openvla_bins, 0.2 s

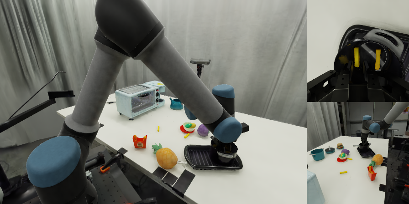R 339 211 641, 25 89 39, -96 29 -5, 21. Camera 509, -1 -93 -36

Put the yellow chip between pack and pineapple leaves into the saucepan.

117 100 127 127 130 132 64
